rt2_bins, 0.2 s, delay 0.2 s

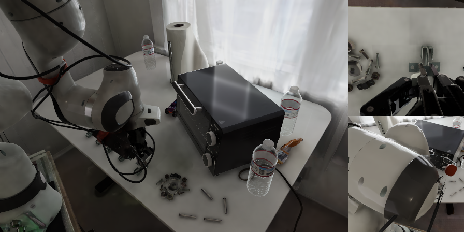R 322 -6 44, -2 -3 -100, -31 95 -2, 11. Camera 190 -541 647, 35 70 -62, 86 -51 -9

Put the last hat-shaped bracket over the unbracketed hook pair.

0 128 128 128 128 127 128 254
